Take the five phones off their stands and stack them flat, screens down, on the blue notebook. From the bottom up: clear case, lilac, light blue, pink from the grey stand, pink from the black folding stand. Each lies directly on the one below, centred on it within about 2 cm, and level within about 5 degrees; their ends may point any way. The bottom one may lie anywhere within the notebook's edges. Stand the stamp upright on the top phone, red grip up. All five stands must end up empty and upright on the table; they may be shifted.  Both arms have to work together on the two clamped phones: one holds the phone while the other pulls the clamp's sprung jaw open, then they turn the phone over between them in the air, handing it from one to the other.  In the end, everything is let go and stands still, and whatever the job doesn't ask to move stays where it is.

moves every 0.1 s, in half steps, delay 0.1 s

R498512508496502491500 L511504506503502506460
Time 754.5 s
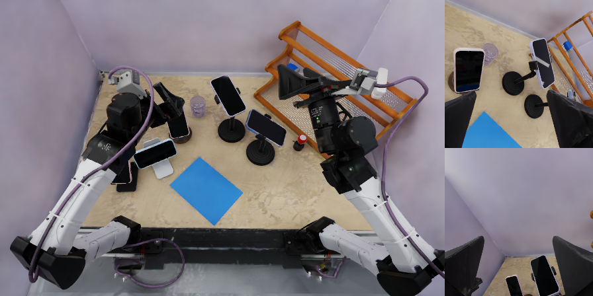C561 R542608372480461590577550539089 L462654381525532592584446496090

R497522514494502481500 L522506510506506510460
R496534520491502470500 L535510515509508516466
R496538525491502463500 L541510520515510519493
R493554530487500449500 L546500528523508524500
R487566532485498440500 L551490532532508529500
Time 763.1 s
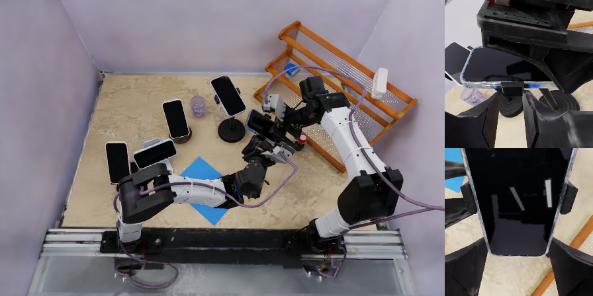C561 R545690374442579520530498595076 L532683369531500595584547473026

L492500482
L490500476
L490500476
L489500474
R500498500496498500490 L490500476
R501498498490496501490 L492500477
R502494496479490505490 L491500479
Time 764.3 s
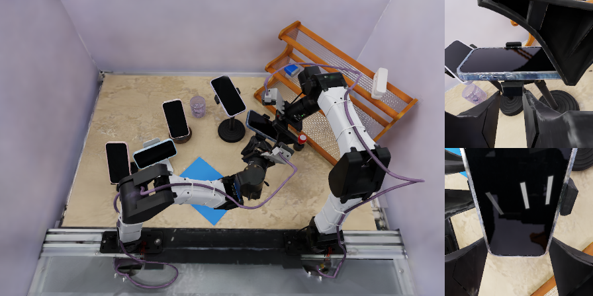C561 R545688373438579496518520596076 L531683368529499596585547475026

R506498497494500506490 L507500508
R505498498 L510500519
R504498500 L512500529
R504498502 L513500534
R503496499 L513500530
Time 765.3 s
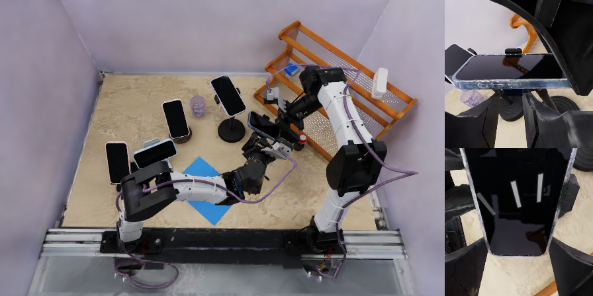C561 R546688372437577490516525596076 L532683372530499595584547474026

R496466495520512497490 L505500507
R495468493517510498490 L502502508
R493478492513506498490 L501502507
R495488488505504498490 L500502504
R492496485
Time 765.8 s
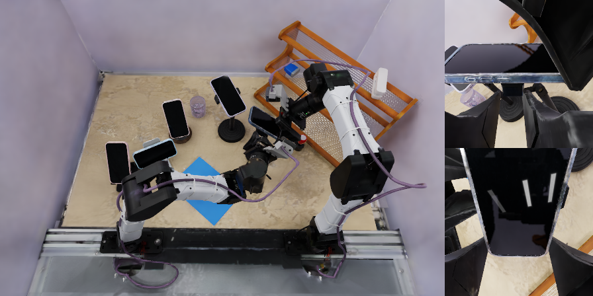C561 R546684373437578501521516597076 L533682373530500595584548474026

R494496481
R493496480
R494494481
R494490485
R496492491
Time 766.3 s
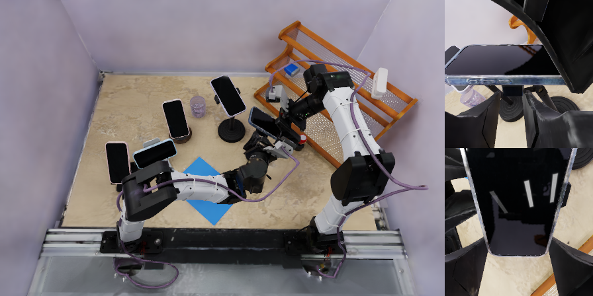C561 R546684372438578502523516596076 L533682373530500595584548474026

R497498496
hold
R500504500
R500504500
R500504500
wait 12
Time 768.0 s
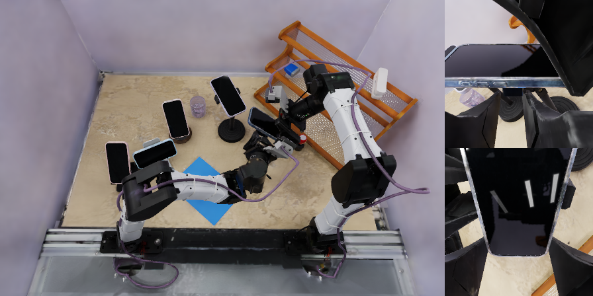C561 R546683372438578502522515596076 L533682373530500595584547474026

hold
hold
L500502500500500500540
L500500500500500500540
L499500502500500500540
L496492500501498498527
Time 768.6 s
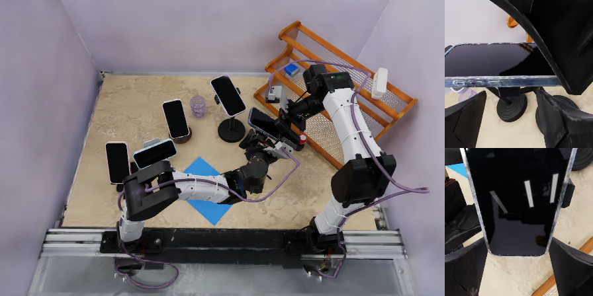C561 R546683371438578502522516596076 L533684373531500595583548473065

L493488501501496498523
L493488501501496498514
L493488501
L496488500
L496488500
R497484501502500501490 L489488474500498496500
R496468500 L486488447
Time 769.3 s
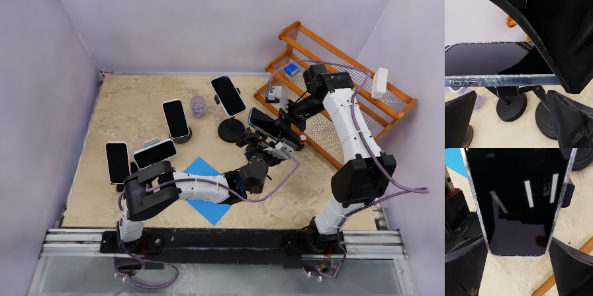C561 R546683371438578502522516596076 L533684373531501595583548473090

R480454498508502507490 L483478436500506487500
R464442499516504513490 L486468426501514478500
R439432499522510523490 L493450437500526462500
R422414501532514533490 L502434446500532445500
R415404493534514541490 L505430457499538440500
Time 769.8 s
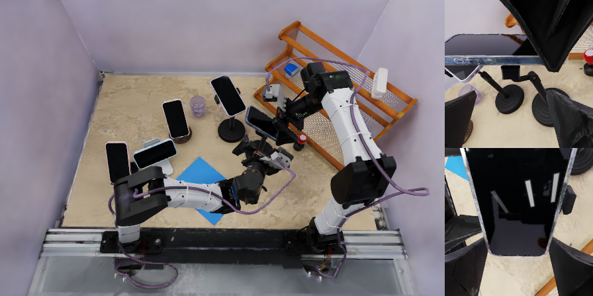C561 R542680370437577504524515596076 L531681364535499594585543469090

R414402490535514544490 L510430460499542440500
R421404491534512546490 L507432465498546444500
R425406491534512546490 L500432470502546446500
R432406490533510548490 L489434469503548449500
R439402492534510546490 L481434469504548450500
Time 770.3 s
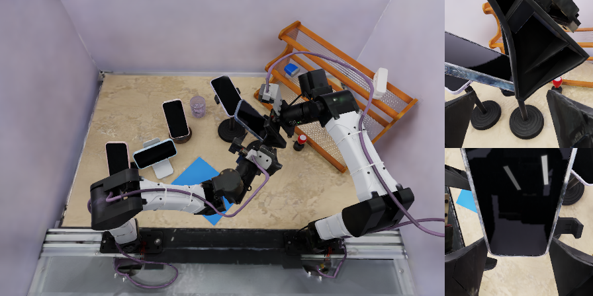C561 R530669364425563519529506595076 L530669359551486585586517451090

R443398487533508548490 L477436454503550452500
R444398485533506548490 L477434442504552455500
R445404475531500549490 L474438427505554457500
R446408466529496548490 L469438419507554458500
R445416450523488546490 L463436409507554458500
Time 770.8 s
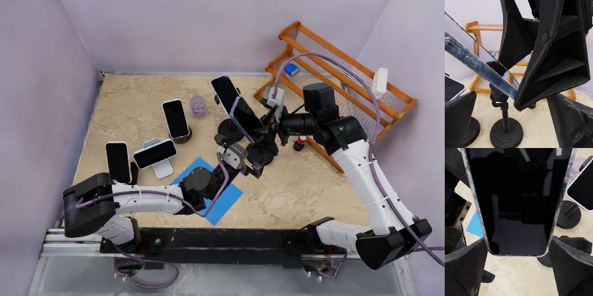C561 R522660357415544528533503594076 L525660352566473570573499432090

R446420436518482546490 L459434400507554458500
R447430417512474545490 L454432393507554458500
R450438400507468542490 L448432387506554455500
R456452385500462538490 L441432386506552455500
R462462377494456536490 L435428385506552455500
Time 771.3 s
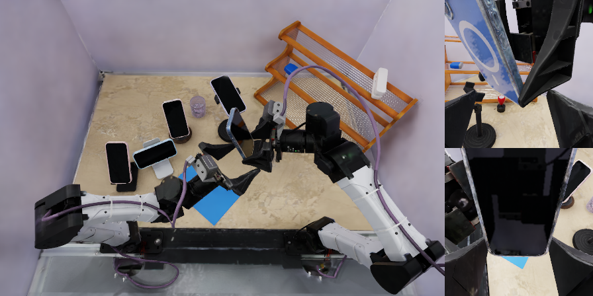C561 R514654341405524518520508598076 L517655337578462549549491414090

R474470385494458531490 L431430396506546455500
R481476392495460527490 L432434408505542457500
R487468415500468525490 L447466421505536471500
R492460434504476525490 L468500430504534484500
R496458457508484523490 L481514447503526495500
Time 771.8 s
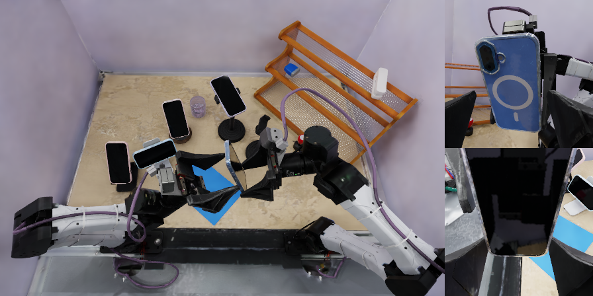C561 R510656320401514492495520598076 L505642322575441530526484405090

R496462473510490519490 L486516458502522496500
R495464488511494517490 L494514469501516498500
R493464496514498517490 L499520477502512501500
R494470503513500514490 L505524482501510503500
R493468505513502514490 L506524485500510504500
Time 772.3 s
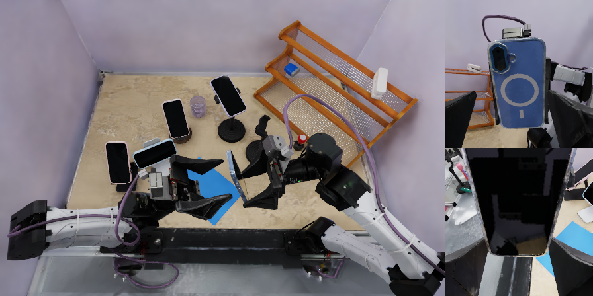C561 R511655314402510485487521597076 L502641317574438524519485403090

R494466506514502512490 L506522485500508504500
R494466506516502513490 L505522487500508504500
R496468507514502512490 L506520489500506504500
R496472507512502511490 L505512491
R496476507510502510490 L503504495
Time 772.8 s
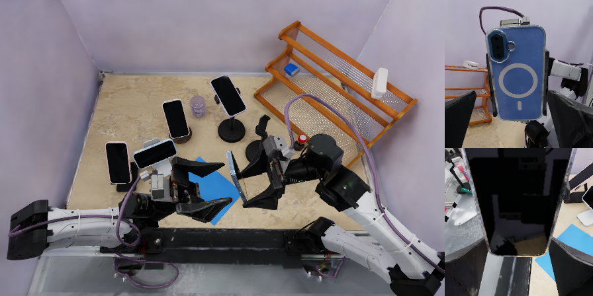C561 R510653314402508485486519597076 L503643316576439522516485402090

R497484505506502506490
R500490504
R500496504
hold
hold
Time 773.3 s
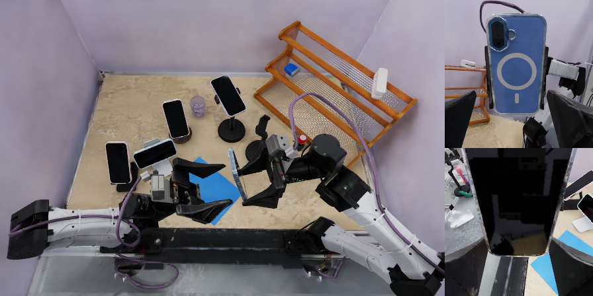C561 R510651314401505485486515598076 L503643315577439521515485402090

L503492499
L507484495
L514476499
L520468504501498498500
L527462513
L526458514
L520458513
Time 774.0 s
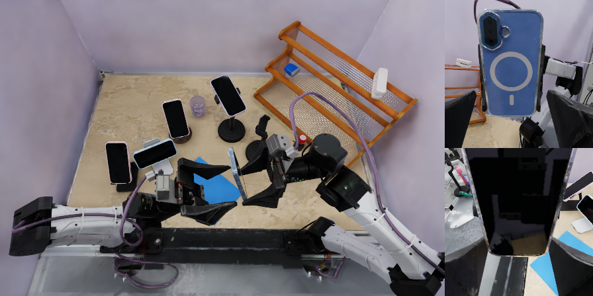C561 R510650314401505485486514598076 L506643314578440519513485402090

R501504498 L512456511503496495500
R501504498 L509462509502496496500
L509468509
L506472510
L504478509
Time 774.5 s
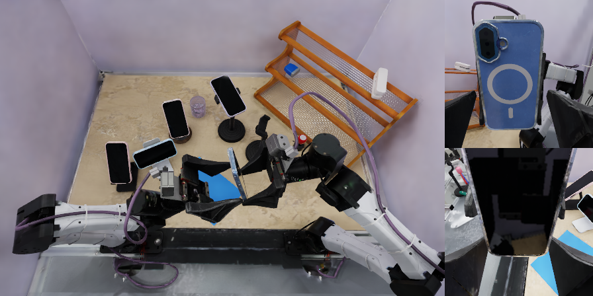C561 R510651314401505485486515598076 L509639315577439519513485402090

L504480509
L501480510
L501480510
L501482507
L501490507
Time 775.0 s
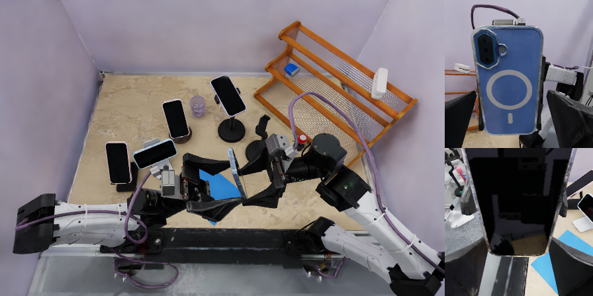C561 R510651314401505485486515598076 L509637315577439519513485402090

L500498504
L500500504
hold
L496496503
L497496501
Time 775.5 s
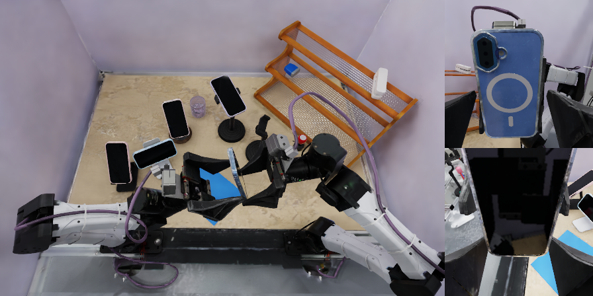C561 R510651314401505485486515598076 L510637315577440519514486402090

L497496501
L497496501
L497496501
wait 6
L498498499501500498473
L499498497501500498473
L499498497501500498480
L499498497501502498488
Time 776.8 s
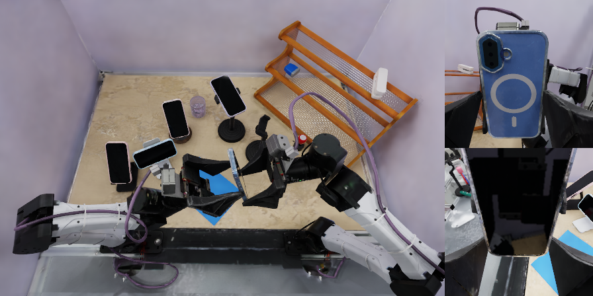C561 R510651314401505484485515598076 L509637316577439521515485402076

L499498497501500498488
L499498497501500498488
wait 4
R499500502500500500514
R499502502500500500514
R499502502500500500513
L496496498
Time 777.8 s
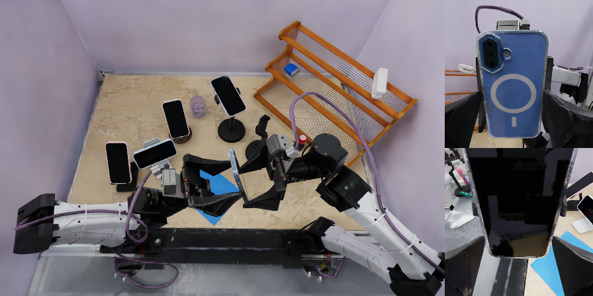C561 R510650314401504485485514598088 L510637316577440521515486402076

R500506500 L496496498
R500506500 L496496498
R500506500 L496496498
R513506505499502497500
R527508510
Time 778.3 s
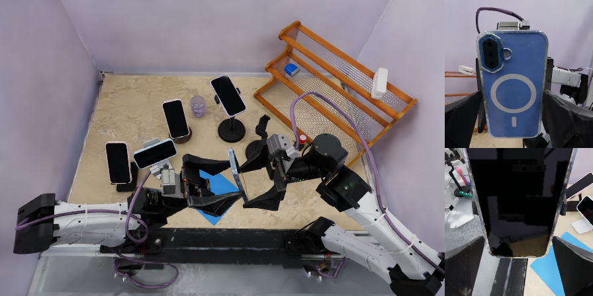C561 R510650314401504485485514598088 L509637316576439521515486402076

R546512528497510494500 L490518501502500505490
R561514535497514494500 L480534503504498509490
R550520550494522490500 L485546515508494518490
R536522559492528486500 L497550521512494527490
R521522562491528484500 L519570540519492545490
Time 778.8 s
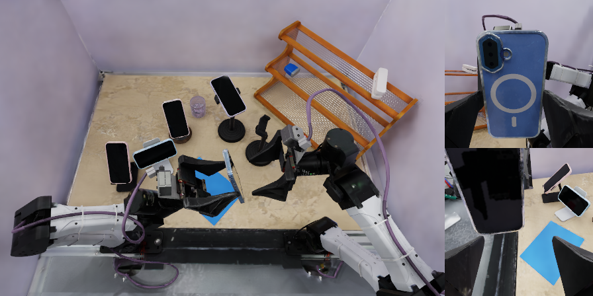C561 R518652324400507500501515599089 L506639317577439521517488402076

R518520576490536481500 L535598553523490563490
R521524596492544477500 L533608557522492569490
R523530604491548475500 L525600555520496568490
R523530599492546473500 L513584548517502564490
R524528598494546474500 L504572543517506561490
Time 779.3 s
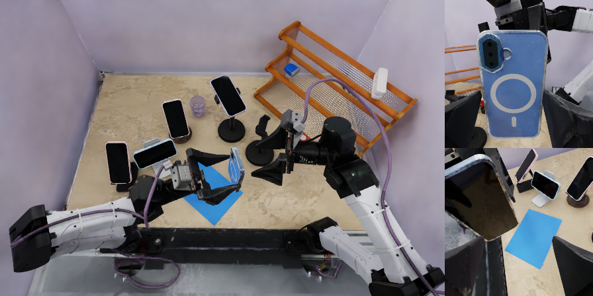C561 R521656338404518521524520595089 L509654328591464522526505404076

R527526592494544474500 L494570531515514560490
R528524590495542472500 L487574520511518559490
R527520585494538474500 L477576508505524557490
R524516581494536474500 L473578499502528556490
R519518574494532474500 L468572492497532555490
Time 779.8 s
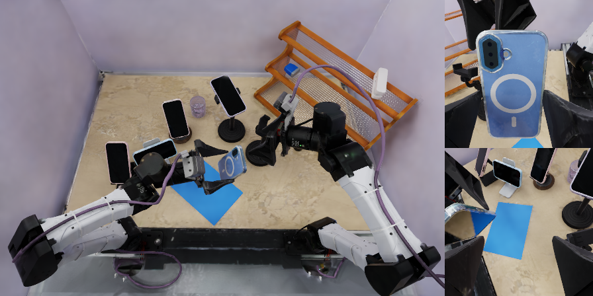C561 R523661355415534541549519585089 L507667336598495517518519403076

R515520569492530473500 L466570488495534552490
R509516562493526476500 L466570486492532553490
R503516557493522476500 L464576487489530553490
R499518552490520476500 L466580488488528555490
R496518550488520475500 L467578493490524556490
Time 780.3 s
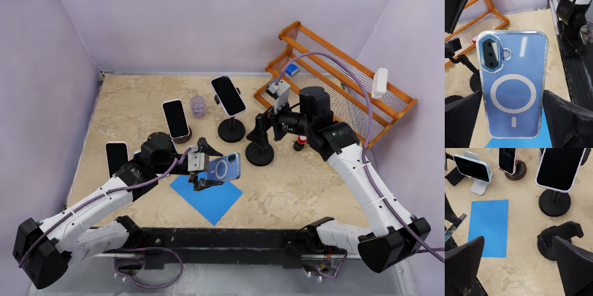C561 R525666369430548552565516574089 L502678338597524504499520402076

R490518547487520477500 L471582495494522556490
R487518545487520477500 L471584498496522557490
R485518540488520480500 L470584500502522558490
R484516537487520482500 L468584501504520559490
R485514535489520483500 L465582493505524557490
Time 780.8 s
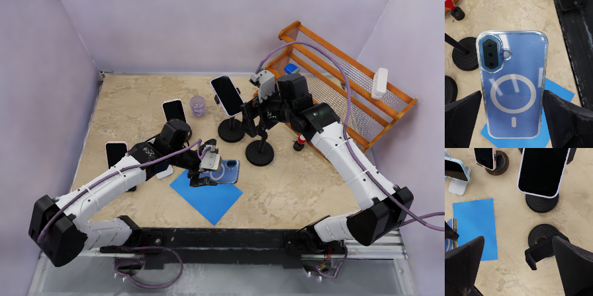C561 R521670379442561554574511566089 L500691341585553494483517403076

R485512535491522484500 L461580488505524557490
R485510535492522485500 L453576486502526558490
R485512535493522483500 L450572484501528557490
R486512538495522484500 L445572484499530556490
R487514541495522484500 L444572481497530555490
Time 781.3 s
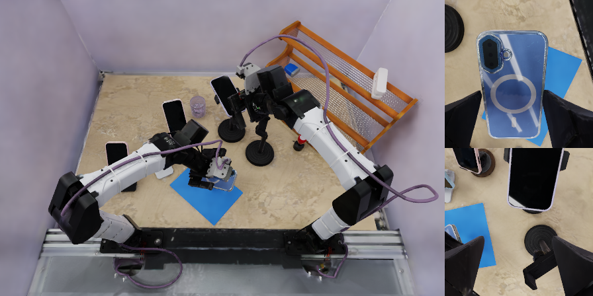C561 R517673386454569557581506558089 L496705343563577488465515407076

R488520539494520485500 L449576481495526547490
R487524536493516487500 L456578481492522539490
R486526529494512490500 L461574479491518529490
R488526523493508492500 L464572474490514522490
R490520515494506494500 L464564466488510518490
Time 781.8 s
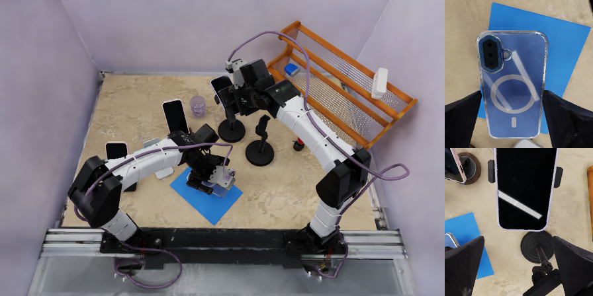C561 R513679394465574558586500552089 L492718344544588484452508413076

R493510510496504498500 L464556462486506517490
R495502504 L469538465485504515490
R498496499 L473526470486504513490
R498494499 L473518470487504511490
R498494499 L473516467485504510490
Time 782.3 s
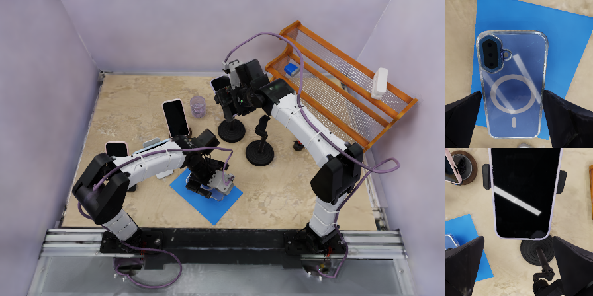C561 R512682396467576557586500551089 L491724343541590483450507414076

R498494499 L473516467484504512490
R498494499 L473516467484502512490
R498494499 L473516467484502512490
R498494499 L474512468485502510490
L480508473489502508490
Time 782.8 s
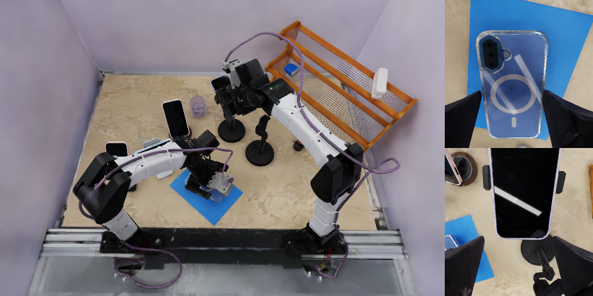C561 R512681396467575557587500550089 L489726342539590481449504414076

L489502483491500504490
L497500489
R500504500 L501498494
hold
L504498502
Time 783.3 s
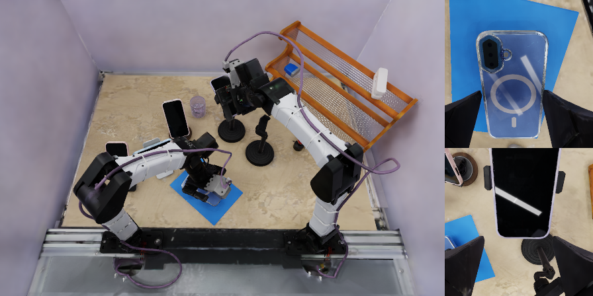C561 R512681396467575557587500550089 L487726339536590477448498415076

L504498502
L503498504
L503498504
hold
hold
hold
L503498504
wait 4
L505510507
L509520512503502499490
L511524513
L511524513
